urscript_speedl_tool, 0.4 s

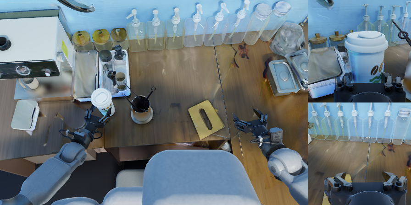R 354 1092 388, -20 58 79, 97 1 24, 89. L -252 1211 467, 30 32 90, 95 0 -32, 69. Camera 1312, -1 93 37, 100 1 0

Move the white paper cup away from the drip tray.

speedl(in_tool([0.000, 0.000, 0.000, 0.00, 0.00, 0.00]), a=5) # right
rq_move(0) # right
speedl(in_tool([-0.029, 0.012, 0.015, -0.02, -0.01, 0.00]), a=5) # left
rq_move(1) # left
